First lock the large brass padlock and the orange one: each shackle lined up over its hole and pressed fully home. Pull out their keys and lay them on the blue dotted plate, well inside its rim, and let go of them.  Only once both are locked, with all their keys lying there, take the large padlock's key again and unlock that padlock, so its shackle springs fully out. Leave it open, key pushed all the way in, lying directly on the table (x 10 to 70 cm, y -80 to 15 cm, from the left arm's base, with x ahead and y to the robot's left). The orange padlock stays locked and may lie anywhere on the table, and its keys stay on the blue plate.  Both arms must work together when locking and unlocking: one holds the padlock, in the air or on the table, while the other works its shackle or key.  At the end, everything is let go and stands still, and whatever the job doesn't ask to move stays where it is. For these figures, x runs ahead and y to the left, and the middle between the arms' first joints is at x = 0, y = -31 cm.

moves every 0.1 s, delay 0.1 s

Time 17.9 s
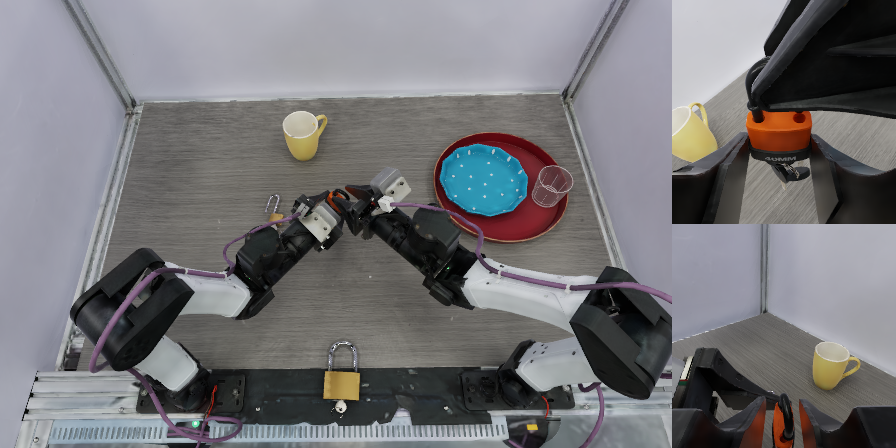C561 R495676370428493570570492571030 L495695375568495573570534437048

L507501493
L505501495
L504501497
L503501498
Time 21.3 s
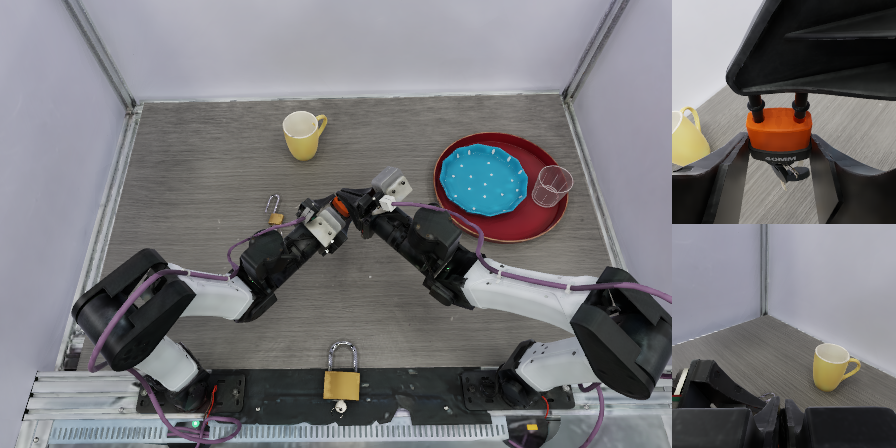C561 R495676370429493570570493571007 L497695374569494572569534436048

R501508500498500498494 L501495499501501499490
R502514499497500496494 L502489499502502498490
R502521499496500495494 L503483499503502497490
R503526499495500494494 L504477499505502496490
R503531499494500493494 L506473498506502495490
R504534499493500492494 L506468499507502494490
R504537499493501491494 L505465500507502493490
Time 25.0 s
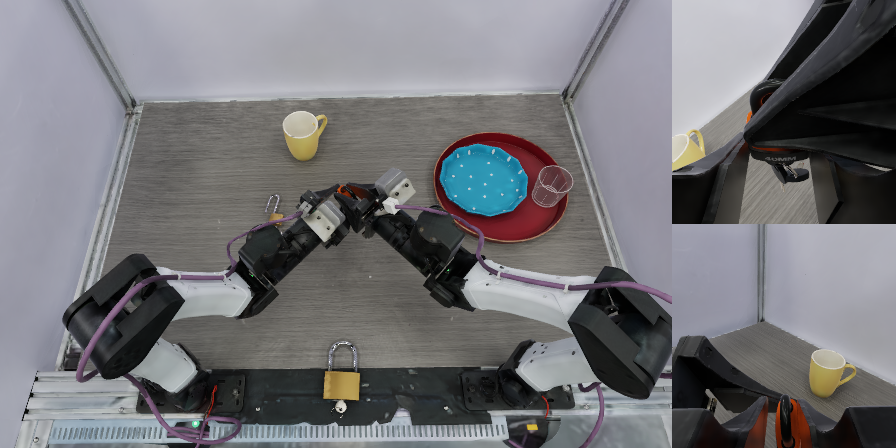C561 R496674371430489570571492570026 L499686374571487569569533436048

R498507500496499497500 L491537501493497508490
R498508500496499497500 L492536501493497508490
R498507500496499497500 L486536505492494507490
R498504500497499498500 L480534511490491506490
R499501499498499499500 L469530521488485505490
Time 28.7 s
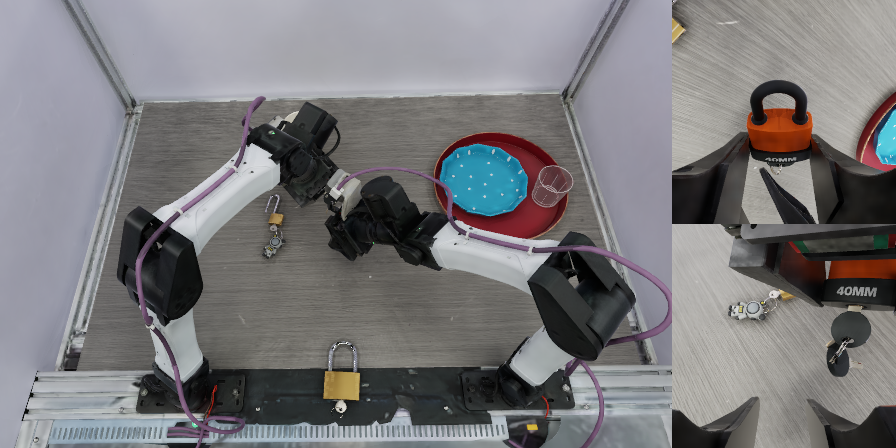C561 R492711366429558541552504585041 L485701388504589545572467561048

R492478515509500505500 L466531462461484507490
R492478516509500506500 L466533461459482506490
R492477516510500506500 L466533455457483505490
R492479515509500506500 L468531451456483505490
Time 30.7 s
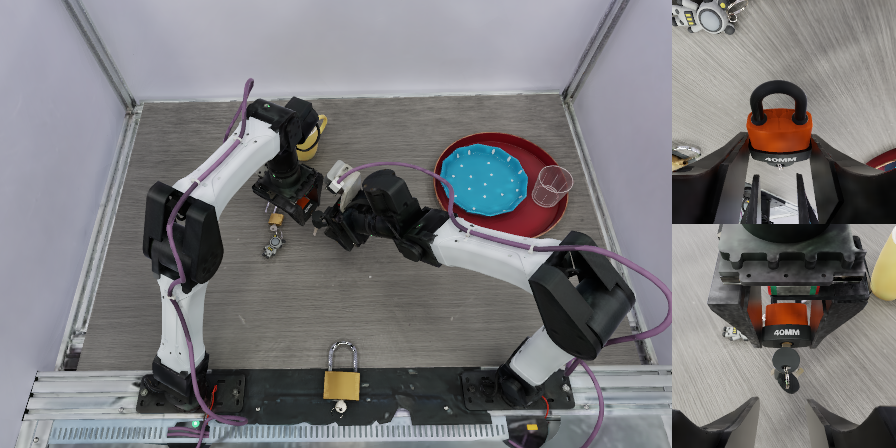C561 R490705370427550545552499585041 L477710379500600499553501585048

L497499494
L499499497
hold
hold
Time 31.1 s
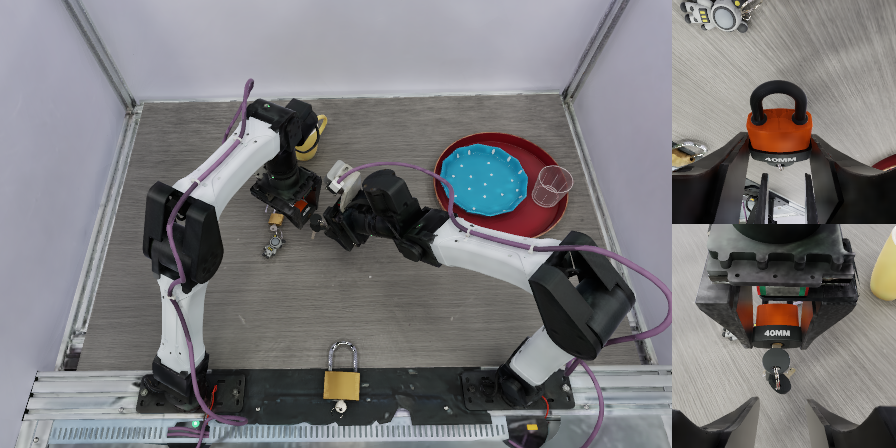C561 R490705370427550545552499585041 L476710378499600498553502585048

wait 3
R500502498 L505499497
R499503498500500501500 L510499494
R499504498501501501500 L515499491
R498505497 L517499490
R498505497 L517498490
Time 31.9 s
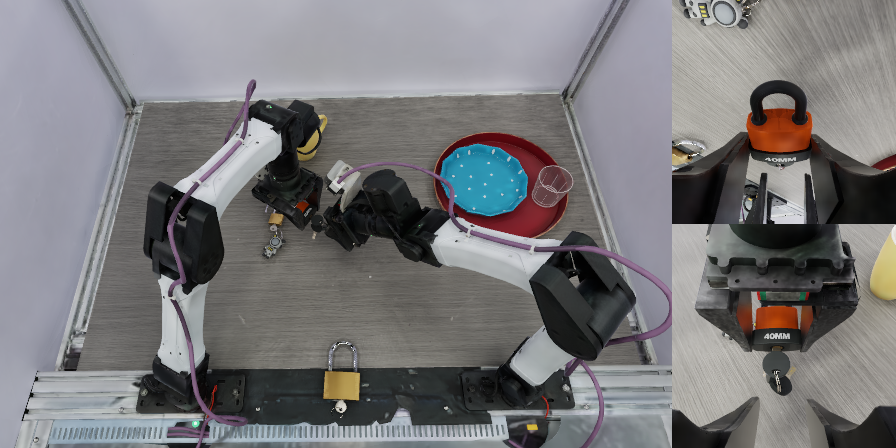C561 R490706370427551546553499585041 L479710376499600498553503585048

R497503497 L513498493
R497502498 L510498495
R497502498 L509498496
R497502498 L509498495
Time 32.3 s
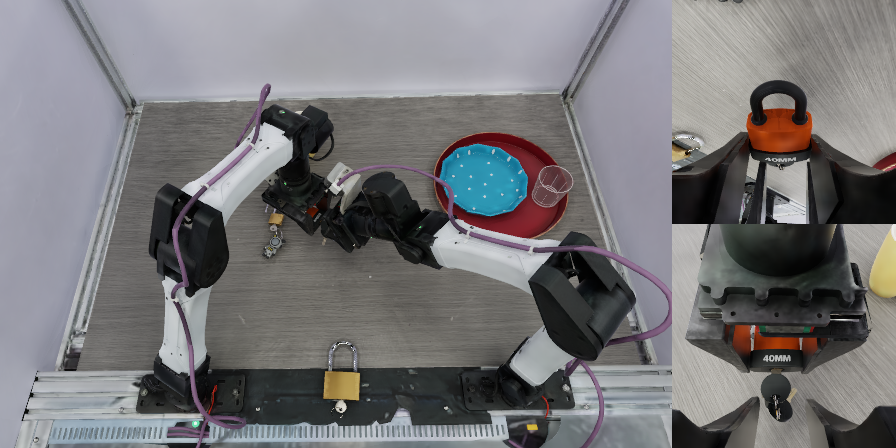C561 R490706370427551546553498585041 L482710375498600498553503585048

R497501498 L510498495
R497501498 L509498495
R498500499 L509498495
L506498497
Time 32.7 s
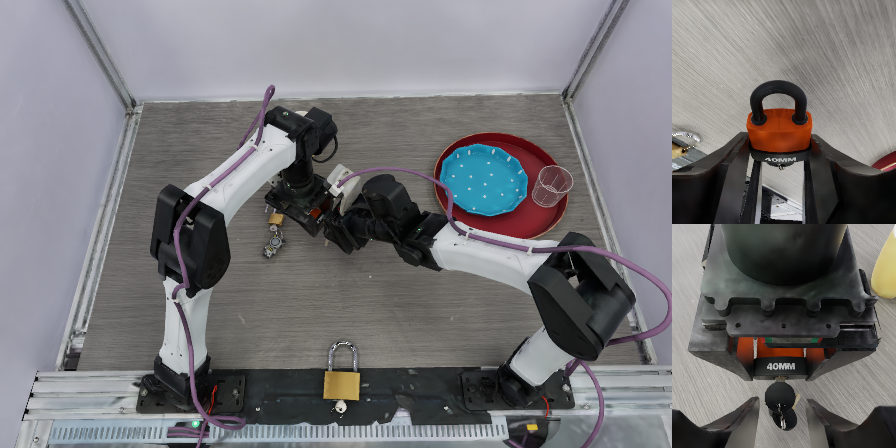C561 R489706369427550546553499585041 L484710374498600498552503585048

L504498498
L503498499
L503498499
L503498499
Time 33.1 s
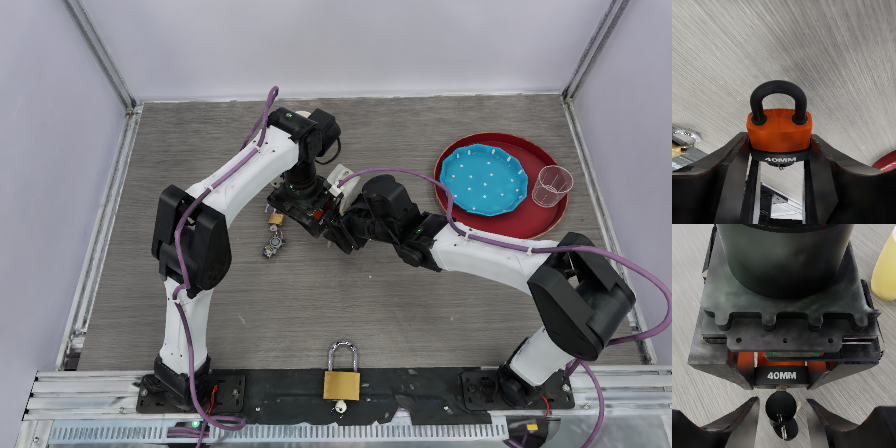C561 R489706370426549547553499585041 L485710373498600497552503585048

L502498499
L502498499
L501498500
L501498501
L501498501
hold
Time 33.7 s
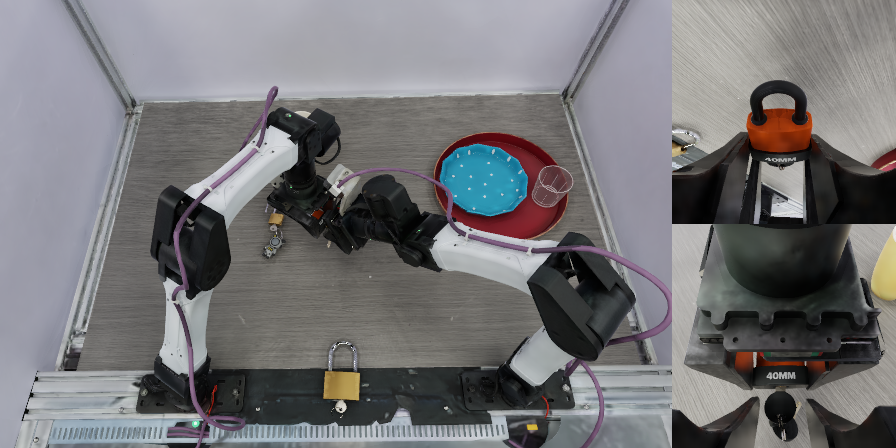C561 R489706370426549547553499585041 L485709373499600498552502585048

hold
hold
R500501500500500500460
R500501500500500500460
R500501500500500500473
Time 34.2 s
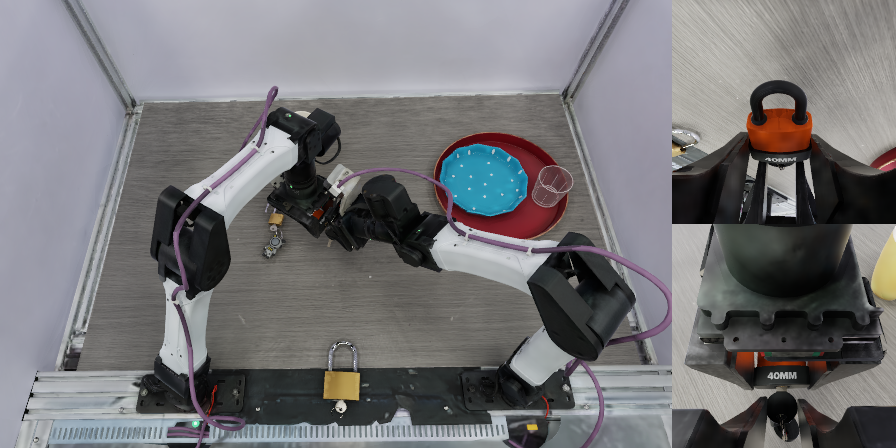C561 R489706369426549547553499585024 L485709373499600499552502585048

R500501500500500500476
R500501500500500500476
R500501500500500500476
L498500501
L496500502
L492500504
L490500506
L486500508
L482500511
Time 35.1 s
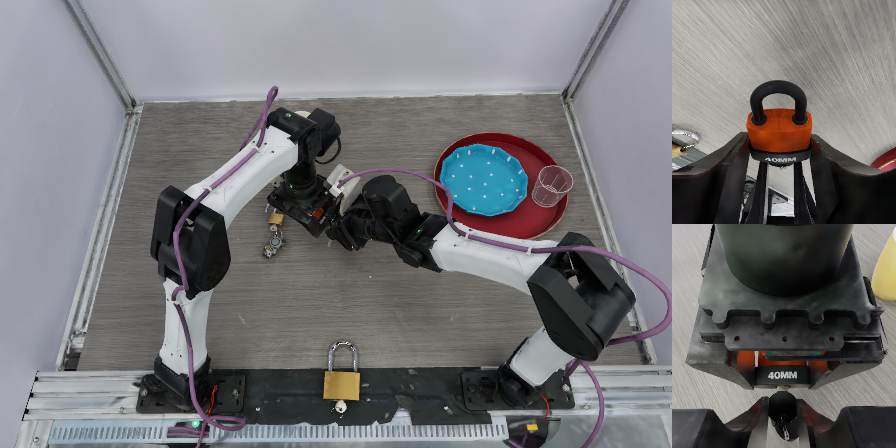C561 R489706370426549547553499585024 L484709374499600499553502585048

L479500512
L480500511
L482500509
L485501507
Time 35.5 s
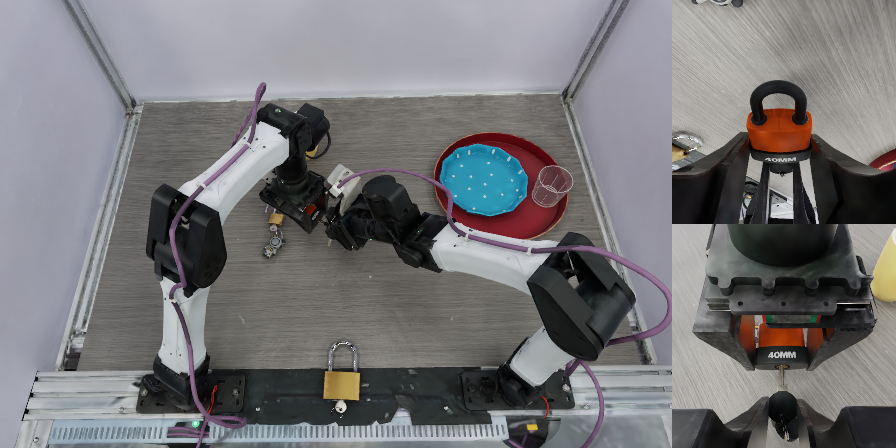C561 R489706370426548547553499585024 L479709377499600499552502585048

L487501506
L488501505
L487501506
L488500506
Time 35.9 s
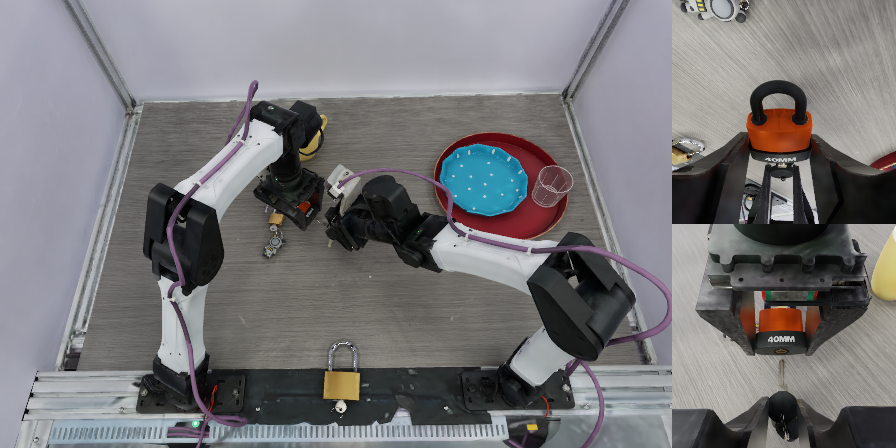C561 R489706369426549547553499585024 L477709377499600499552502585048

L491500504
L493501503
L495500502
L495501502
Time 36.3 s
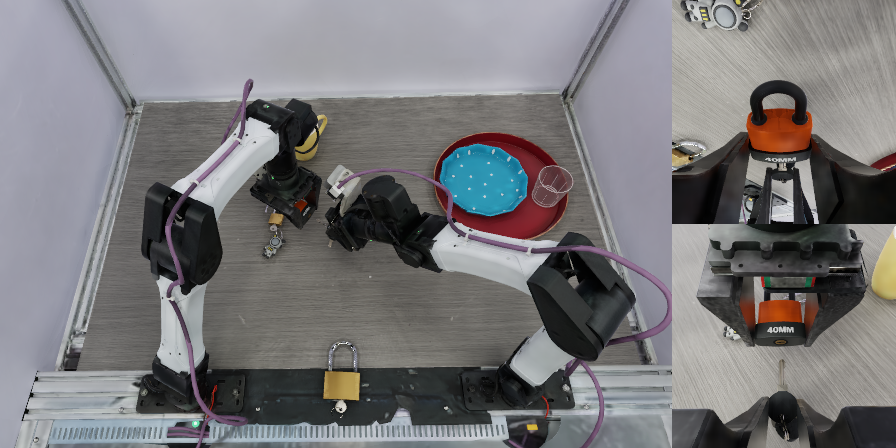C561 R489706369427549547553499585024 L476709378499600499552502585048

L495500502
L496501502
L497501501
hold
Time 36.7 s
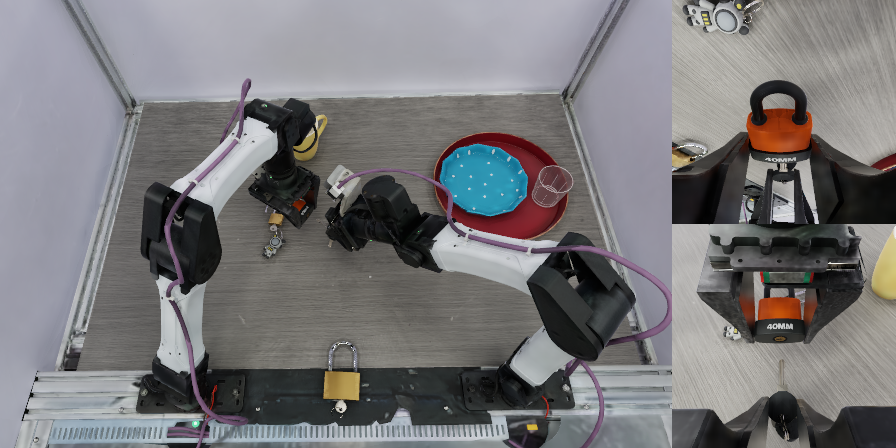C561 R489706369427549547553499585024 L475709379499600499553502585048

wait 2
R510500505500503500490 L504503493499504500490
R521500509500506500490 L507505485499508500490
R534500515500511500490 L512509476498513500490
R545498519501514501490 L517509470499516499490
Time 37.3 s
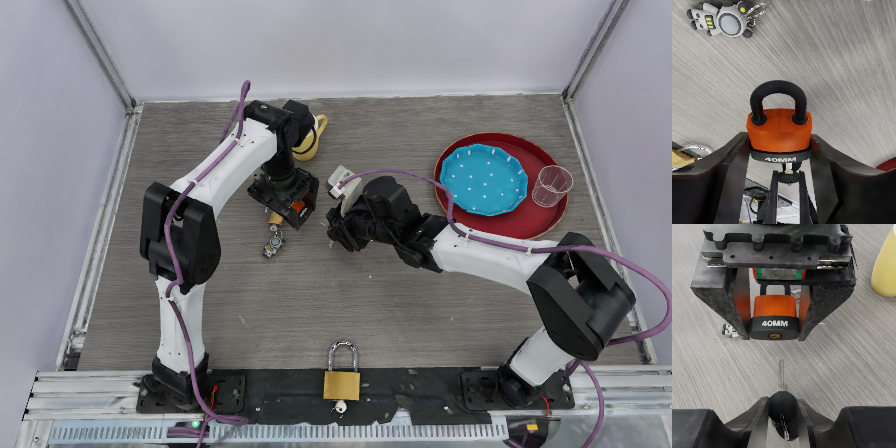C561 R492708370428551548555499583024 L474711376498600497556504583048

R549492522502516502490 L522508468500519498490
R548490522502516502490 L523508468500519497490
R546491522502516502490 L522509469500519497490
R546494521501516501490 L521510470499519497490
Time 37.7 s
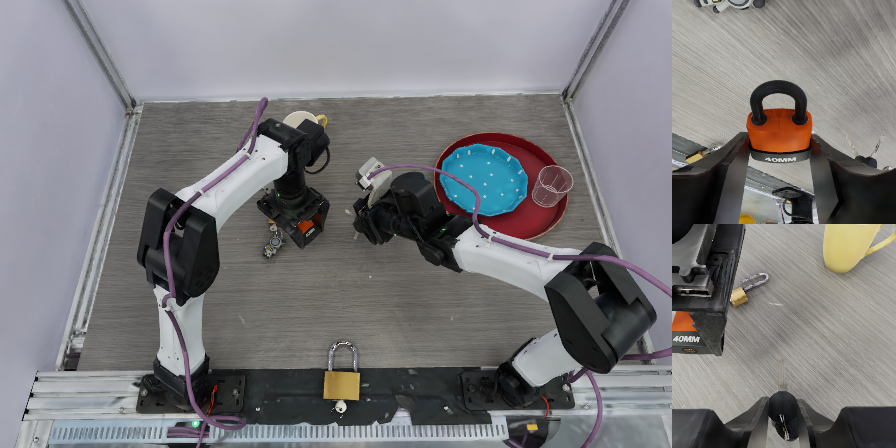C561 R508707377437549560569499573024 L480714364497600496572504569048

R548497519500516500490 L522511469499519497490
R549498519500516500490 L522511469499519496490
R549497518500515500490 L522511468499518496490
R549498518500515500490 L522510467498519496490
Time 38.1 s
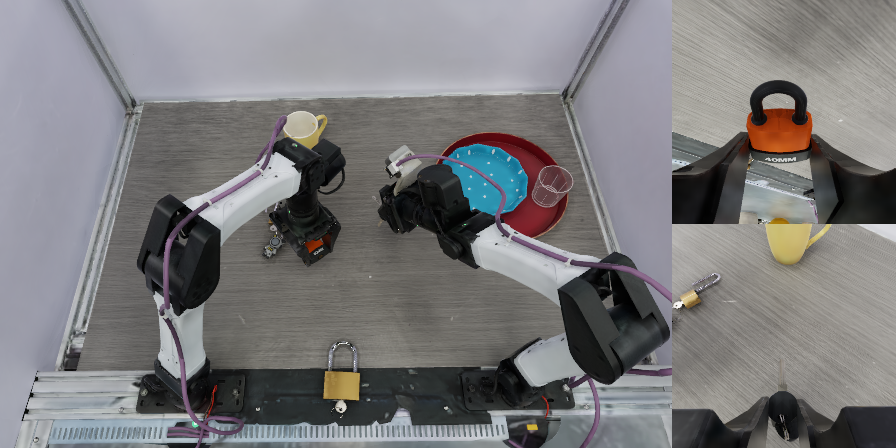C561 R520707383446550568578499563024 L484717356497600496582505557048

R549498517500515500490 L523509467498518496490
R548499516500515500490 L523510467497518496490
R548499516500515500490 L522511465497518496490
R548499516500516501490 L522511465497518496490
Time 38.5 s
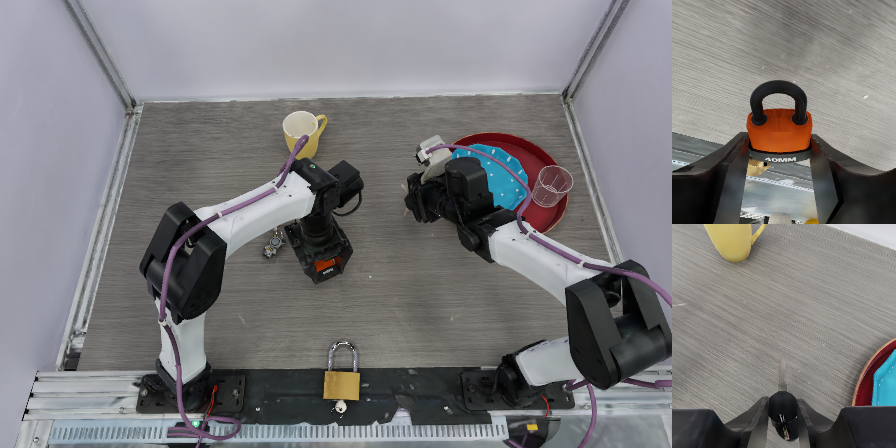C561 R534706389457550575586499550024 L489720347497600496591504541048

R548498516500516501490 L521511465497518496490
R548499516500515500490 L519515471497515496490
R548500516500515500490 L515521477497512496490
R543501515500514500490 L512523483497508497490
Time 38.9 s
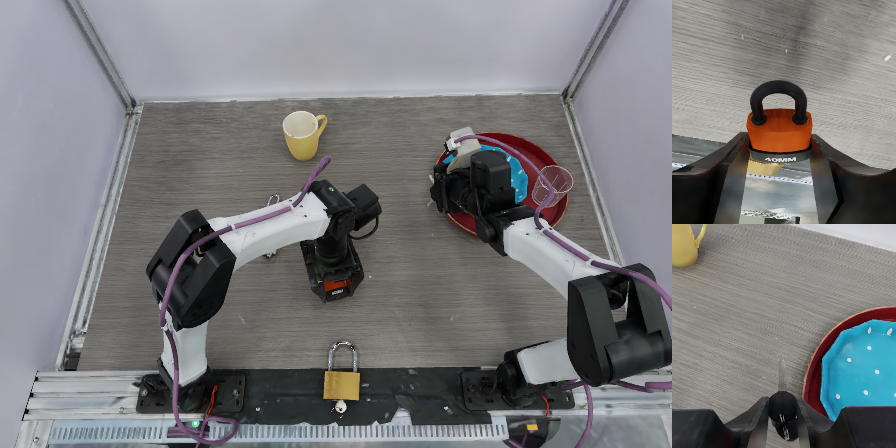C561 R549707394468550581593500537024 L494724338498600495597504525048

R542504516500514500490 L509525489497505497490
R542507518500514500490 L508527493497503498490
R535506517500512500490 L507525493497502498490
R537505520502512500490 L506525493497502499490
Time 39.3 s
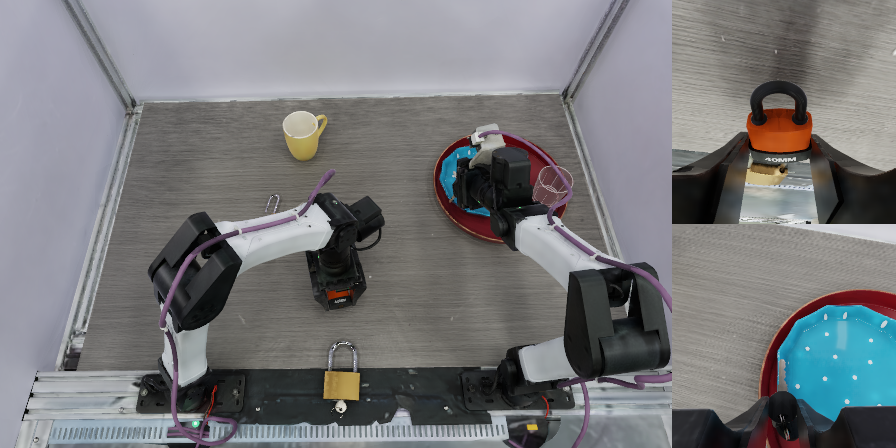C561 R561710397480553582597500524024 L494728337500600496598501522048

R538502523504512500490 L506525492496501500490
R543502527505514500490 L505521492495501501490
R546503528505515500490 L504519491495501501490
R546501529506515500490 L503516491495501501519
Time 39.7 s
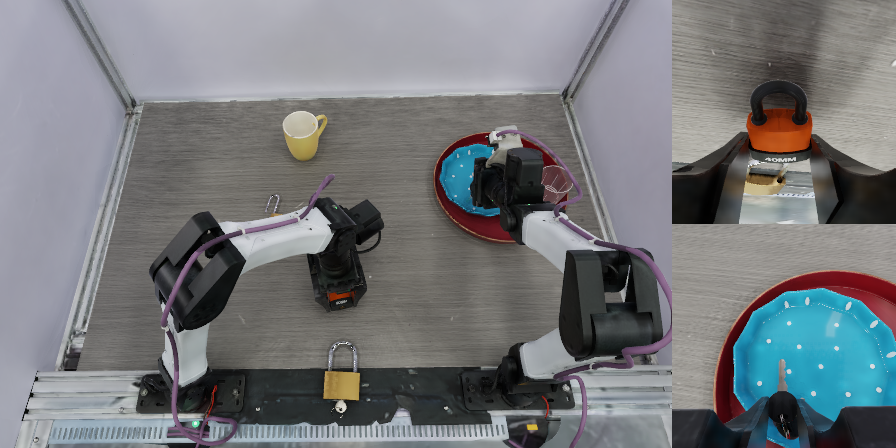C561 R572716400489556582599500513024 L495731338501600497598500522048

R546496531507515500490 L503515490495501501519
R534490528508511500490 L503514490495501502518
R521486523508507499490 L502514490495501502500
R510483517507504499490 L501505491495501502500
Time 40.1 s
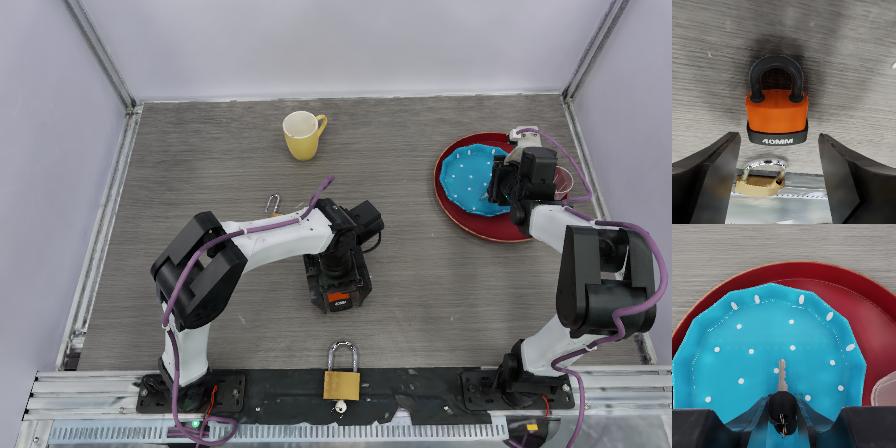C561 R582719404499556583600500502024 L495733337501600495598500522065

R506483515507503499490 L501495494496501502500
R506484514506502499490 L500477490498501501500
R506485514506502500490 L501463485500503501500
R505486512505502500490 L502465487
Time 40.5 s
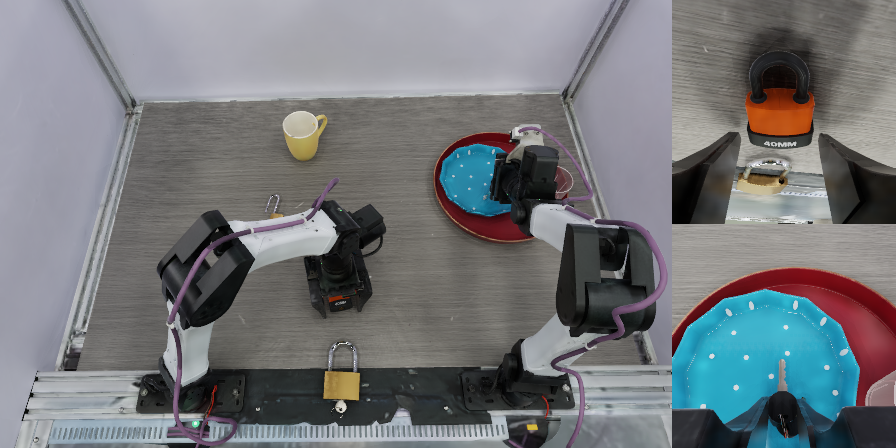C561 R582717406500553585600500501024 L495732334498600492598504520065

R504492508503501500490 L502469477503504498521
R503499503 L501475469504505498521
R503503500 L500481460504506499515
R502503499 L498487468503504500500
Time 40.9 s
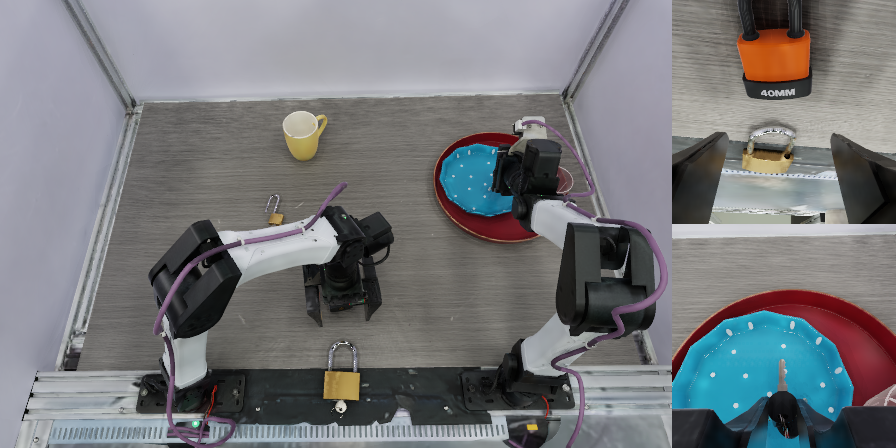C561 R583715408500551586600500500024 L497725323499600494600501510086

L497491468503504500500
L496492468504503500500
L496492465504504500500
L500490472505503499500
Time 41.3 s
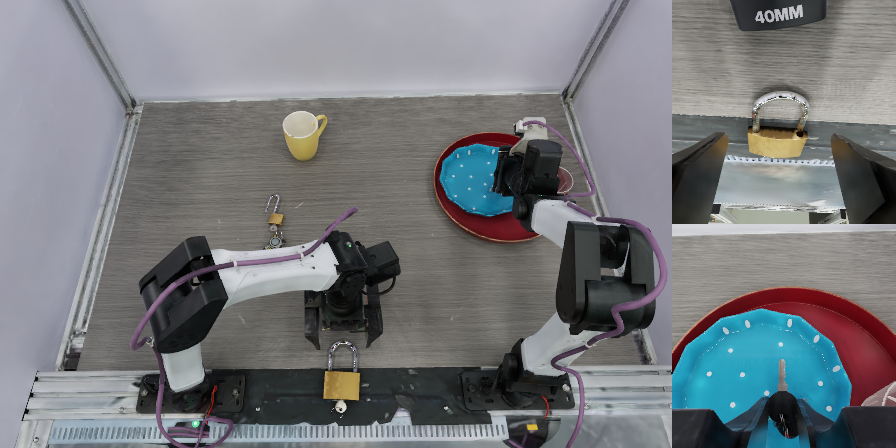C561 R583715408501551586600500499024 L496725313497600493600503504086

L501491478505502498500
L499493484505500499500
L498494486505500499500
L500493488505500499500
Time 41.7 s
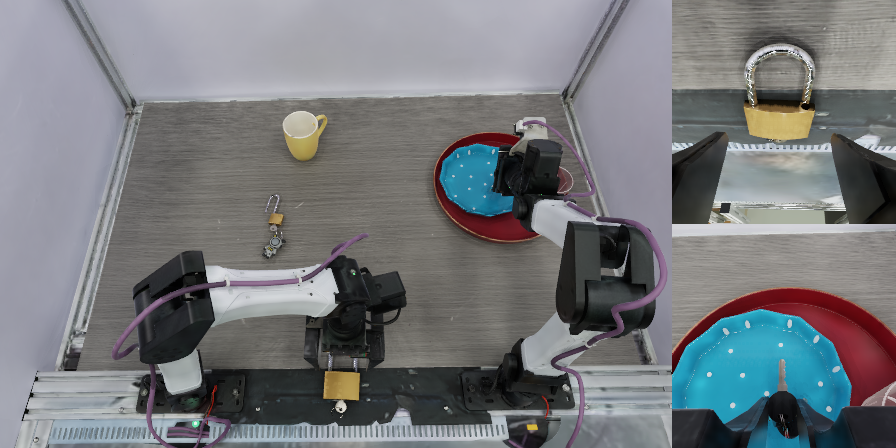C561 R584715408501551586600500499024 L496724304497600495600503498086

L500493490505500498500
L500493494505499498500
L499493496505499498500
L499493497505499498500
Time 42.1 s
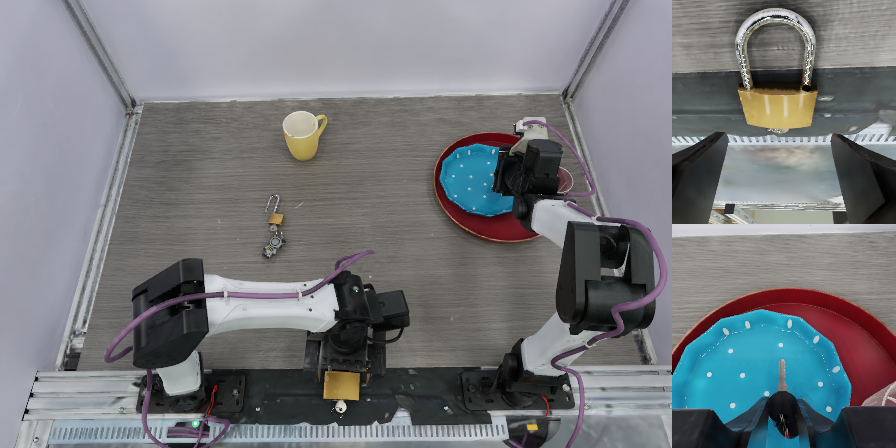C561 R584715408501551586600500499024 L496724299497600496600503495086

L499493496505499498500
L499494496505499499500
L500493498504499498500
L500494502504498498500
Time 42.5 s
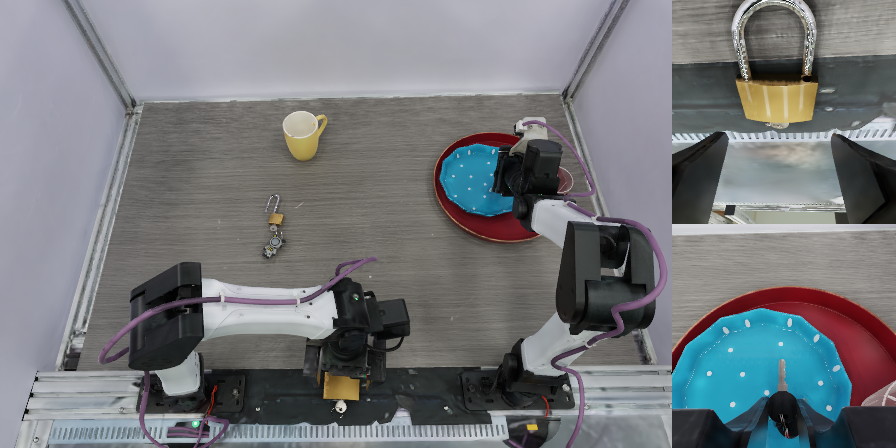C561 R583716408501551586600500499024 L496724297497600497600503493086

L499494505504498498500
L499494506504498498500
L499494506504498498500
L500493506504498498500
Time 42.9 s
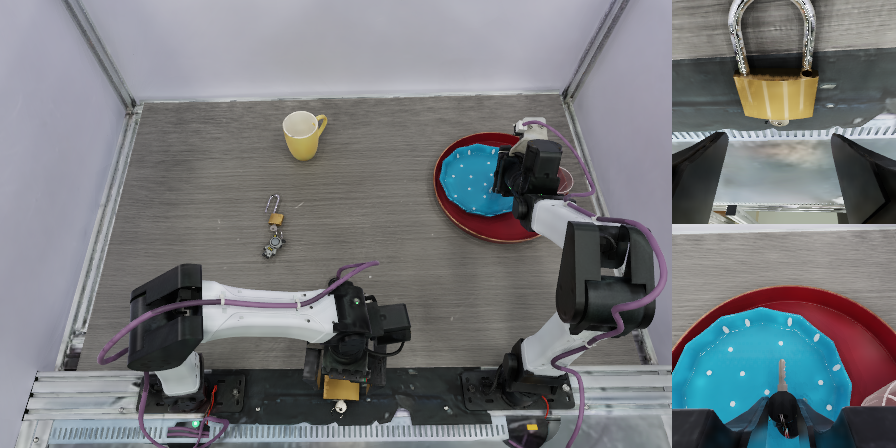C561 R583716408501551586600500499024 L496724296497600497600503493086

L500494505503498499500
L500496504
L499499502
hold
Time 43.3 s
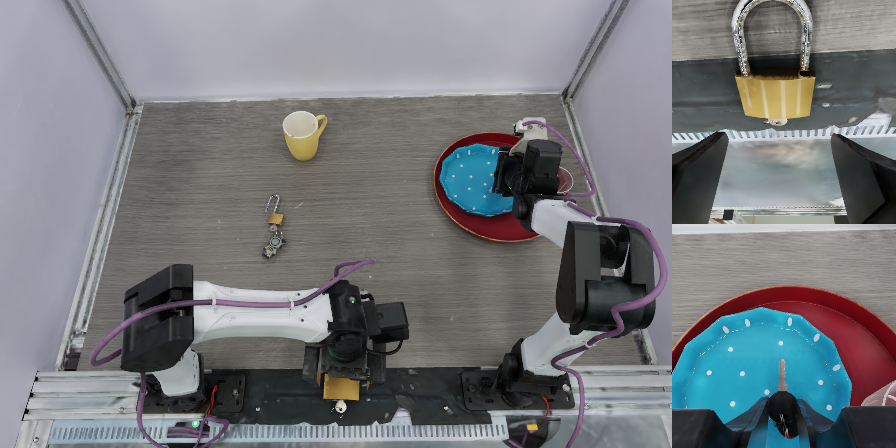C561 R583716408501551586600500499024 L496722297499600500600501495086

hold
hold
hold
hold
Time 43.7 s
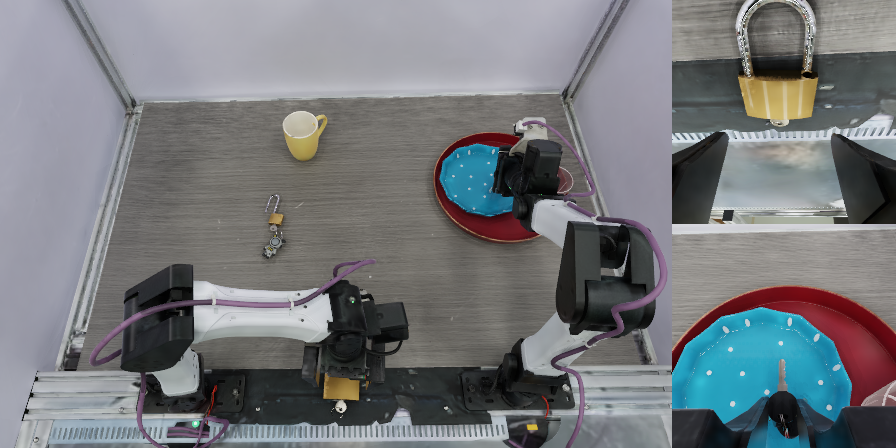C561 R583716408501551586600500499024 L496722297498600500600502495086

hold
L502499500
L502499500
R500501501 L502505501
R500504501 L502510501500500498500
R500508503 L502519501
R500512505 L501529501500500497500
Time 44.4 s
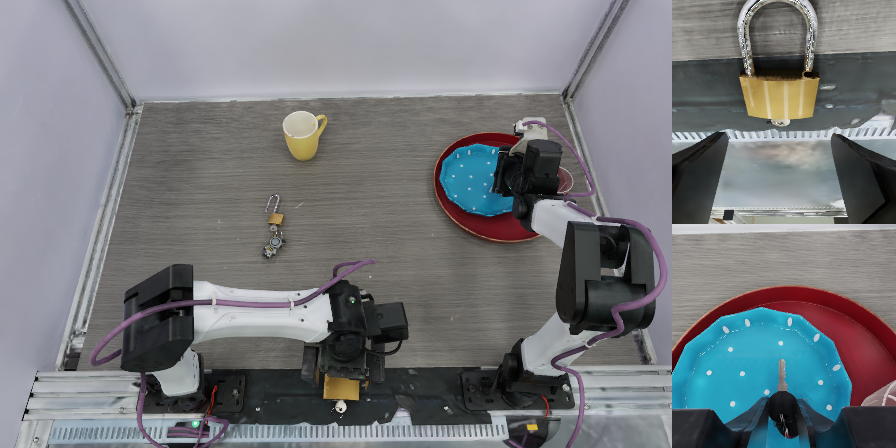C561 R583716408501551586600500499024 L496723298499600500600501495086

R499515509 L498532501
R499517511 L500530501
R498515513 L502526501
R497511515 L502525501
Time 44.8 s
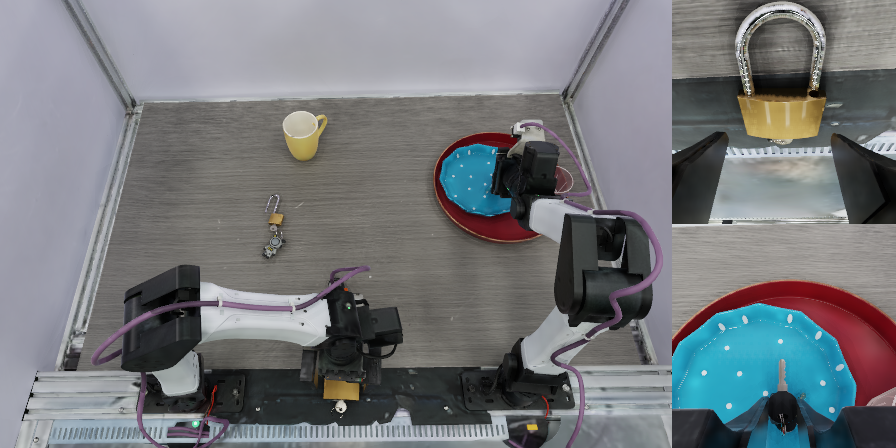C561 R584720409501553585600500499024 L496729298501600501600499495086

R496509516 L500521500
R497510516 L498516500
R497511515 L498513500
R496512515 L497512500
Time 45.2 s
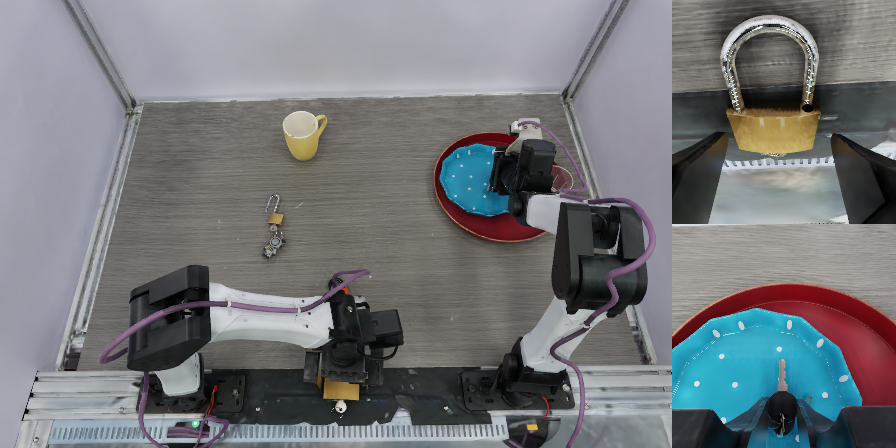C561 R584722413501552585600500499024 L497732298502600501600498495086

R496512515 L495512499
R495511515 L494512499
R495509512 L495510499
R495506508 L498506500
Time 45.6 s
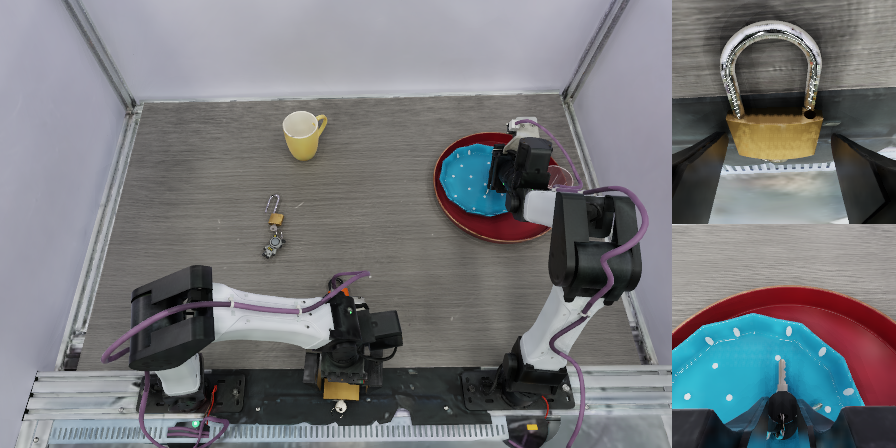C561 R584725416501552585600500499024 L496734298500600500600500496086

R495504505502501500520 L500502500
R495503504502501500520
R495503503502501500519
R495505502
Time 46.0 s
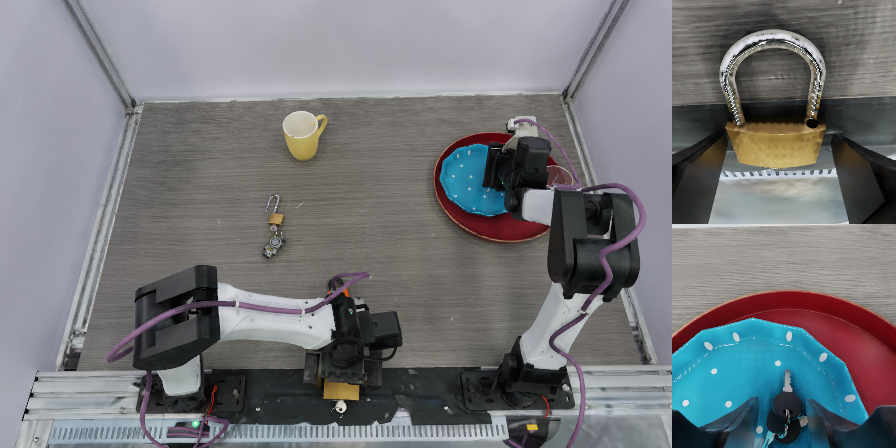C561 R584725418501550586600499499043 L496735298501600501600499496086

R496506501
R498507499
R499505498
R500503497
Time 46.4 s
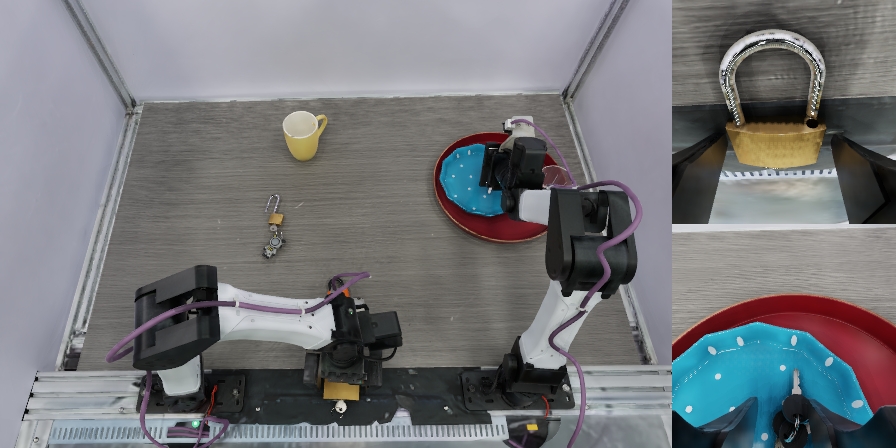C561 R583725418502550587600500498043 L496735298501600500600499495086

R500503497
R500499497
R499495497
R499487496
R499479496
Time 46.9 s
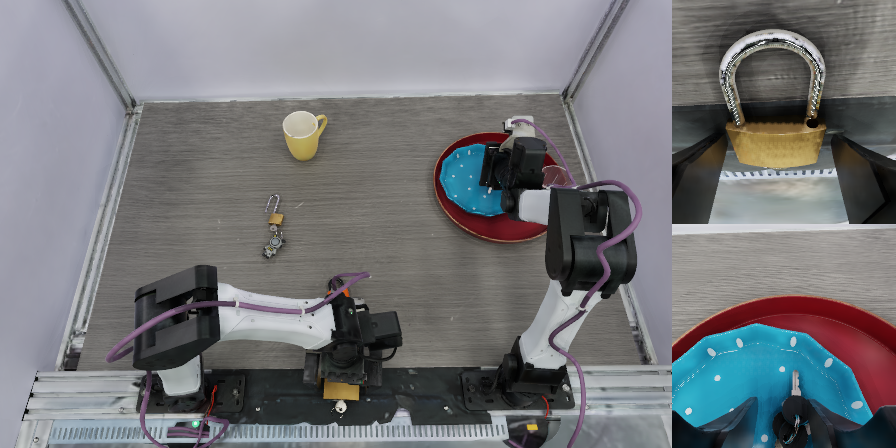C561 R583725418502550587600500498043 L496735298501600500600499495086

R496468488
R493457484
R491454483
R492462481
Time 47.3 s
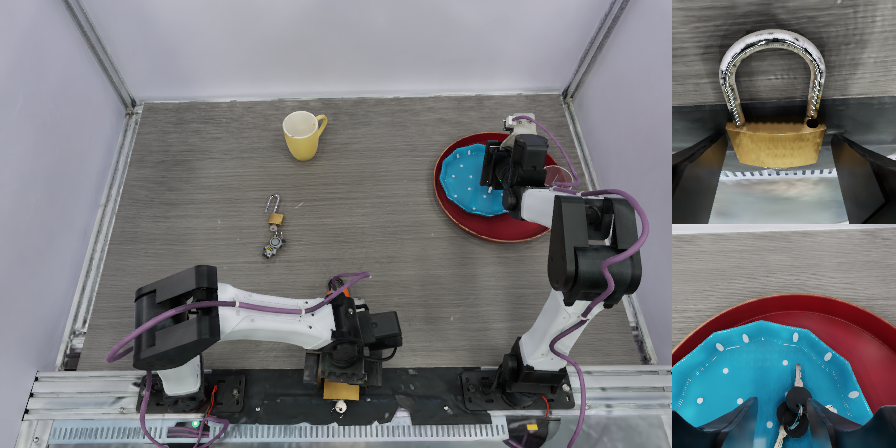C561 R581715416501548588600500499043 L496735298501600500600499495086

R493479479
R495492477495500500500
R496497477494500500500
R497498479495500500500
